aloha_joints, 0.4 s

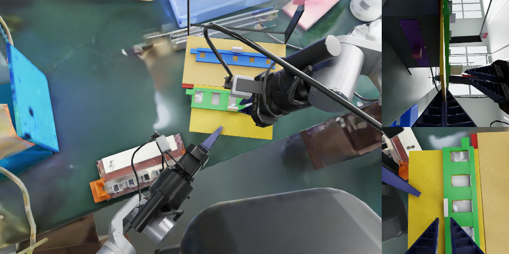R joints -62 -71 61 -114 -87 55 -110, 368 -124 159, 13 48 -87, 96 -27 0, 17. L joints -4 23 -48 -88 16 -22 6, 332 -66 108, 71 -70 0, 0 0 100, 3. Camera 152 36 919, 24 -4 -97, -15 -99 0
[-0.064, 0.399, -0.844, -1.542, 0.287, -0.391, 0.097, 0.03, -1.074, -1.245, 1.068, -1.981, -1.521, 0.953, -1.926, 0.16]

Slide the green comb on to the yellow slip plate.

[-0.064, 0.399, -0.844, -1.542, 0.287, -0.391, 0.097, 0.00, -1.088, -1.310, 1.031, -2.016, -1.583, 0.975, -1.949, 0.16]
